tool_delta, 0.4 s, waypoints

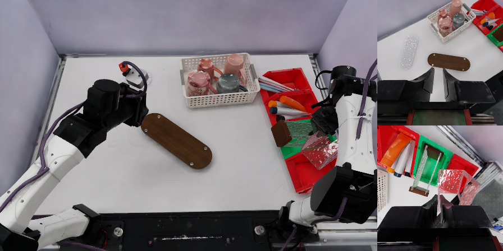R 398 747 427, 30 94 18, 53 -1 -85, 4. L -137 681 470, 42 49 76, 88 -1 -48, 26. Camera 946, 0 86 52, 100 0 0

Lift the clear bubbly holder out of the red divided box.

R491455464504520439496 L500500500500500500499
